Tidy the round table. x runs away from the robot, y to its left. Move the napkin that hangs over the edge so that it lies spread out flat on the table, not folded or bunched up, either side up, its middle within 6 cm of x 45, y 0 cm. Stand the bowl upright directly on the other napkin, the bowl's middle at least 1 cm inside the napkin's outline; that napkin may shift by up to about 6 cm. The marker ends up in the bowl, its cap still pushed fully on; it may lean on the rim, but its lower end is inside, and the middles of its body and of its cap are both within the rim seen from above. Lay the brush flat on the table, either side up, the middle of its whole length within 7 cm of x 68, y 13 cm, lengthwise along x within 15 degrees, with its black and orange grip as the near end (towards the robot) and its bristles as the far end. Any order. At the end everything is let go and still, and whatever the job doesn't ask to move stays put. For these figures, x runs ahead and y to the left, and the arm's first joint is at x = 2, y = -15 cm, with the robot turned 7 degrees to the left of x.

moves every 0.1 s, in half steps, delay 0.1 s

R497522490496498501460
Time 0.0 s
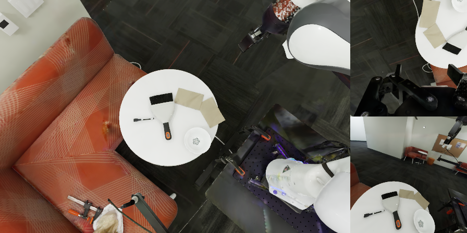C576 R565622337497598518417507445088e626534224

R494542481493496504460
R489566470490492507460
R483582465488490510466
R483588465489488512476
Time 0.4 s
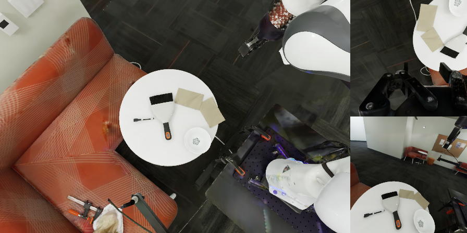C576 R564630332495599513418503443053e626534224

R487564479493490511487
R487562479493490511500
R484566476491490511500
R482578470489490512500
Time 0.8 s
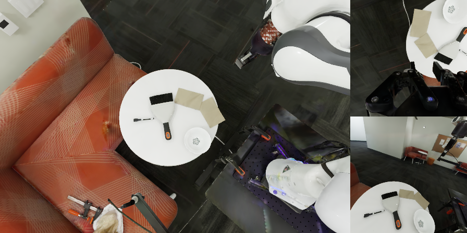C576 R562640327492599507420497440040e625534227

R485564479493492511500
R487568479493490511500
R485572478491490511500
R485580471489488512500
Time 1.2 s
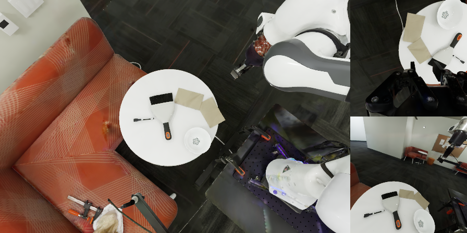C576 R560651322487599500423490438040e623534230

R488564481492490509500
R488568481492490509500
R485572479493490511500
R483582474491490511500
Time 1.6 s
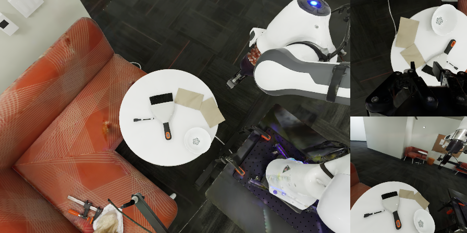C576 R558661317484598493426483435040e620534234

R488568483494492508500
R490570482494492508500
R488574481492492509500
R488584474491490511500
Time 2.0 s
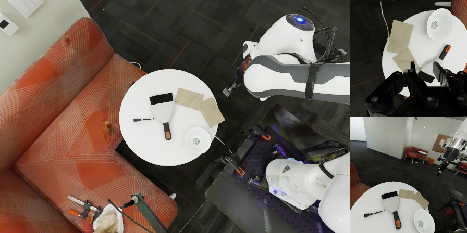C576 R556672312480597487429476434040e614535239

R491568486494492508500
R493572485495490506500
R491576484494490506500
R487584479492490509500
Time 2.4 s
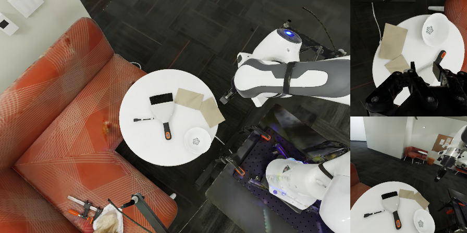C576 R555682306476595480433469433040e607537245

R490570488495492506500
R486574490495490506500
R482578489495490506500
R478586484492490509500
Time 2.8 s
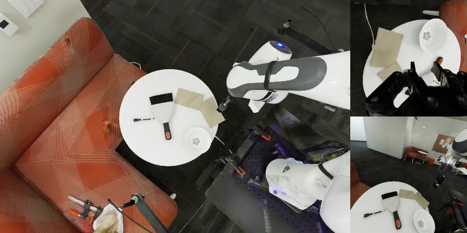C576 R554692301474593474437463432040e599540251

R482572491494492506500
R484576490494490506500
R482580489492490509500
R480584483489490512500
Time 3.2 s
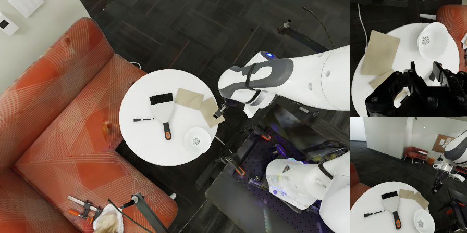C576 R553703297473591469440459431040e590545257

R483570486490492509500
R482566489490492509500
R481558491491494511500
R479552492491494511500
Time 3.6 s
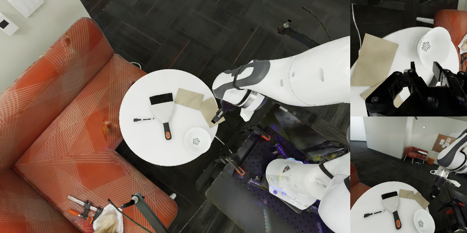C576 R552713293473589463444454431040e584551263

R481548493493496511500
R482540497495496510500
R482534497495496510500
R481526500497498509500
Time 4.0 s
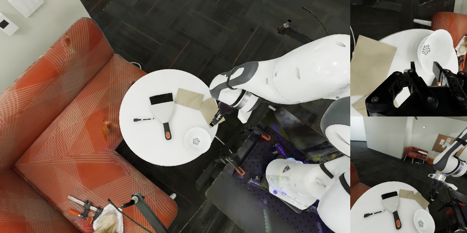C576 R551719290472587460446451431040e580556268

R482522502496498508500
R484520501496498508500
R484520501497498509500
R486518502497498509500
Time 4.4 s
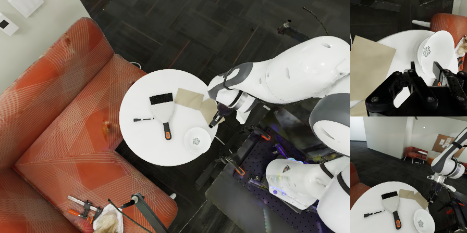C576 R550722289472586458448450431040e578559270

R487514504496500508500
R487508506498500507500
R488504508498500507500
R487502506500500506500
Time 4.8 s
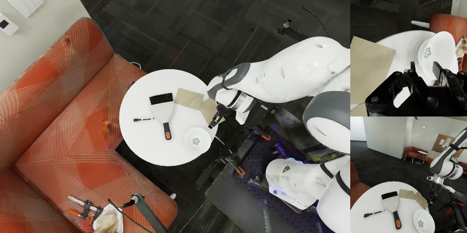C576 R550724289471586457448449432040e578560271

R488500508500500506500
R488500508500500506500
R490502507500502506500
R495502504
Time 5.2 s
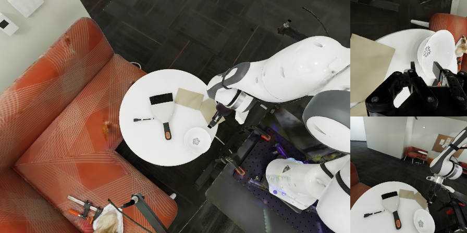C576 R549724289470585457449448432040e578560271

hold
hold
hold
hold
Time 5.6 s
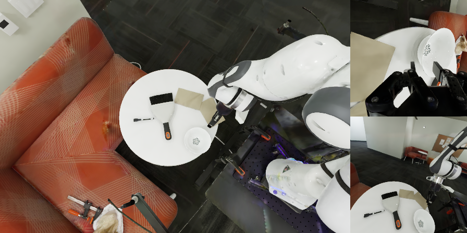C576 R549724290468585457449447432040e578561272

hold
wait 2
R493518490
R486538481
R481554472
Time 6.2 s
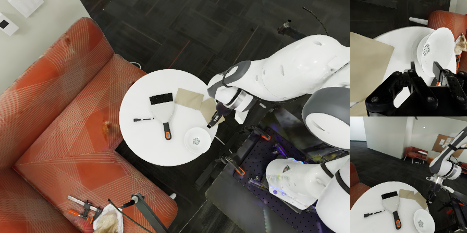C576 R547725288467584457450446433040e577562273

R484562476
R488562481
R493554490505498494500
R494546495505498496500
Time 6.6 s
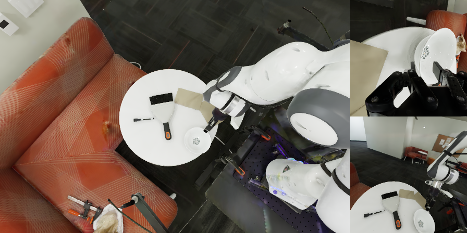C576 R544732283467583456450445433040e574567275

R498534501505498496500
R499528503505498496500
R499524503505498496500
R500524500505500496500
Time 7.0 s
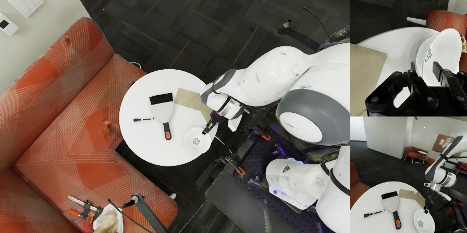C576 R543736282467583455451444433040e572571276

R500526500505500496500
R502526499505498494500
R503522501505498494500
R504516505506498494500
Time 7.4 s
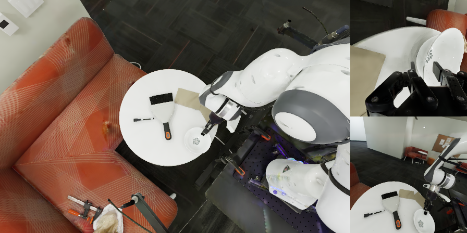C576 R542738281467583455451444434040e571572277

R506512506507500496500
R506510506507500496500
R508508506505498496500
R508508506505498494500
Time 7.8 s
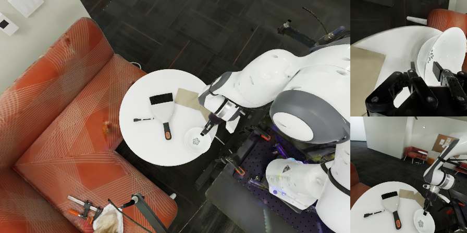C576 R542739281467583456450445433040e571573277

R508506504
R505504503
hold
hold
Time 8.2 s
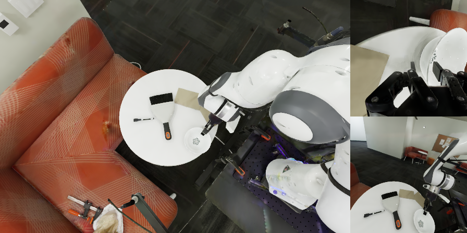C576 R543740282468585457450447432040e570573277

hold
hold
hold
hold
hold
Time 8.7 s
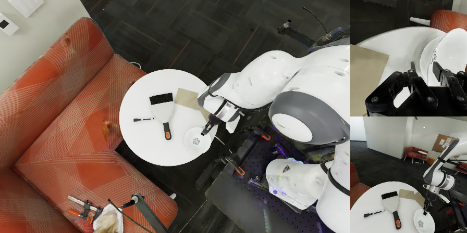C576 R542740281469585457450447431040e570573277

R503500501500502500461
R501500502500502500461
R500500500500502500464
R500500500500502500475
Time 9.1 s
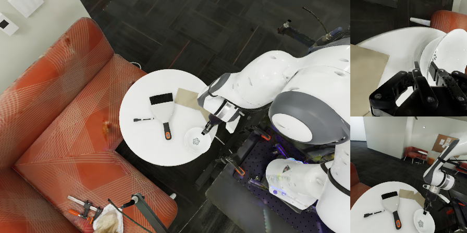C576 R543740281469585457450447431015e570573277

R500498500500502500485
R500498500500502500495
R500500500500500500495
R500500500500500500495
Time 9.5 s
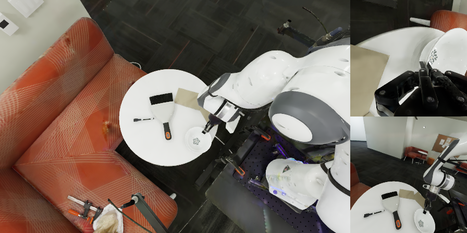C576 R543740281469585457450447432006e570573277

R500500500
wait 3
R501478502
R501456502
R497438530
R497422557
R492430576
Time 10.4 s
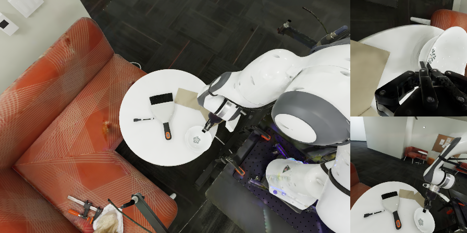C576 R542737284470586458449448431005e571572277

R484444584
R481462581495500504495
R481478581493500504495
R482486583493500504495
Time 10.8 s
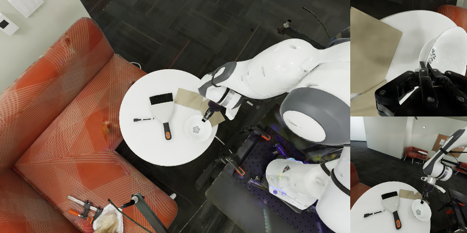C576 R541731298470587460449450430005e574569276

R484494584492500502495
R485498586492498502495
R483502587492498502495
R483502587492498502495
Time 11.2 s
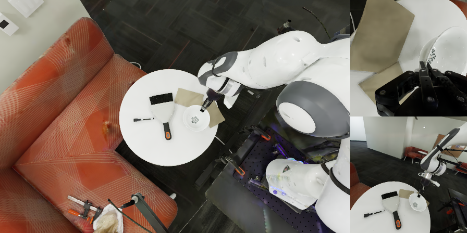C576 R539729312469587461448450430005e575571280

R481502588492498502495
R482500589492498502495
R484500589492498502495
R484500591492498500495
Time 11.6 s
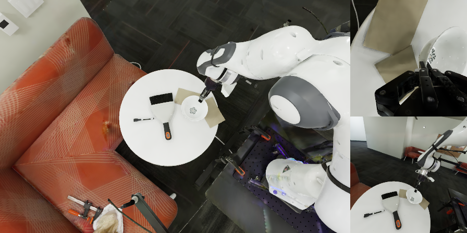C576 R537729328469586461448450431005e575578285

R484500591492496500495
R484502584492496500495
R486502563492496500495
R489514547492496500495
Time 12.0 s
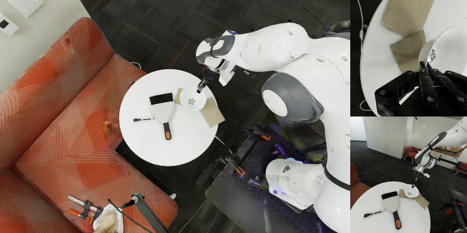C576 R535730341468586461448449431005e576584289

R492524534492496500495
R494528527492496500495
R494526523492498500495
R495520518492498500495
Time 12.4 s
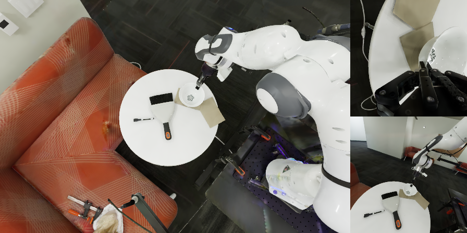C576 R534734346469586460448449431005e576591292

R494510514492496502495
R494506508494496502495
R495506504494496502495
R496508499494496502495
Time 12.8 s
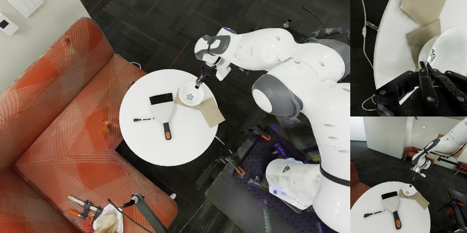C576 R534737348469586460449449431005e576595293

R497510497492498502495
R497506497492498502495
R497502497494498502495
R496502495494498502495
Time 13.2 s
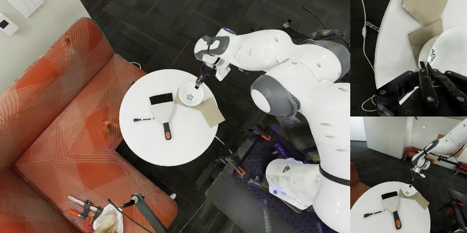C576 R534738348469586459449449431005e576596294

R496502495494498502495
R496502495494498502495
R496502495494498502495
R496500495
R496500495
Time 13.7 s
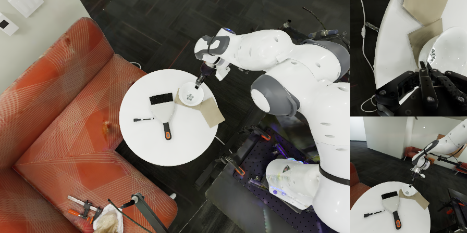C576 R534738348468585458449448432005e576597294

R499500496
hold
hold
hold
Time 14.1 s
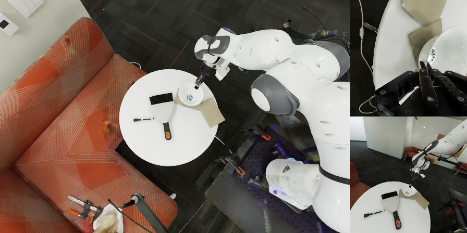C576 R534739348468585457450447432005e577598295

hold
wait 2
R500498500500500500535
R500498500500500500535
R500498500500500500532
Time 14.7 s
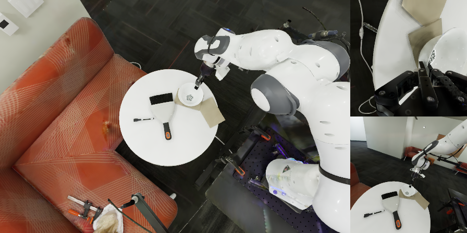C576 R534739348468584457450446432018e577598295

R500498500500500500522
R500498500502500499512
hold
hold
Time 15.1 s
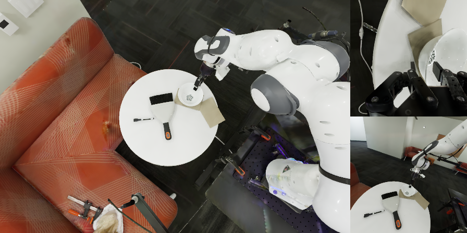C576 R534739348468584457450446432040e577597295

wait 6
R507478510
R517460520503500497500
R532428523505502494500
R549402523506502492500
R555410483513504488500
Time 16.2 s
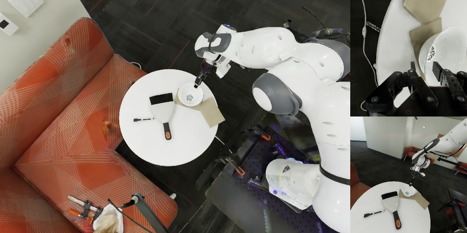C576 R536732352470586460449450430039e577592293

R556426443517506482500
R549450420521506479500
R546470398522506476500
R548482391524506476500
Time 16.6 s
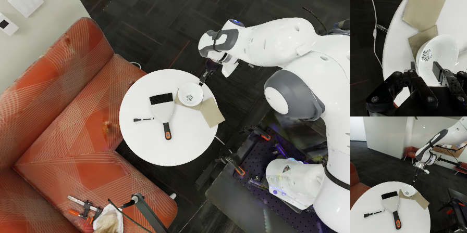C576 R541725347476592469444461427039e576579286

R550486397525508478500
R551496401525508480500
R552506404525510480500
R550512411523510480500
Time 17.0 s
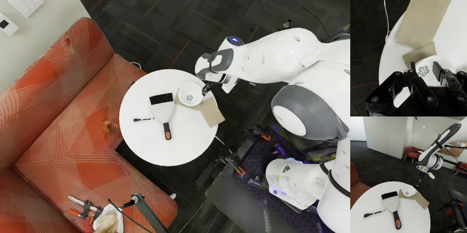C576 R547726332487598482439478424039e572570276

R537508436517508486500
R528512447514508490500
R524514461513508494500
R521516466513508494500
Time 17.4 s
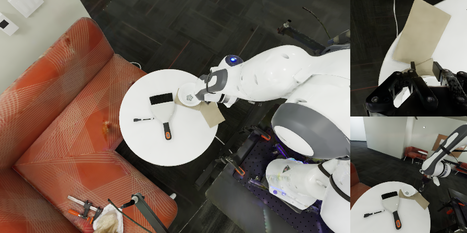C576 R551729323495599491436489424039e569568270

R520516469511506495500
R515514474509504495500
R512514479509504495500
R510514486507504496500
